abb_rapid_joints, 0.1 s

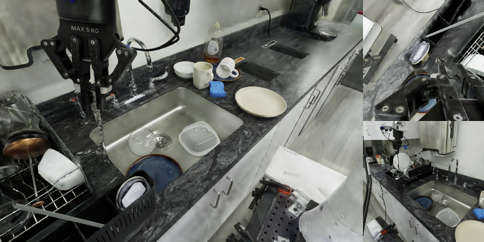R joints 0 -2 26 -101 18 100 80, 470 312 368, -12 27 -96, 85 52 5, 18. Camera 194 445 565, 45 -61 -66, -79 -62 3
MoveAbsJ [-0.5,-1.6,26.3,-100.6,17.6,99.6,79.7], vmax, fine, tool0;
g_MoveTo 18.5;

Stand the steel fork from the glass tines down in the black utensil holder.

MoveAbsJ [0.3,-1.4,26.9,-101.3,22.3,99.1,82.7], vmax, fine, tool0;
g_MoveTo 0.0;
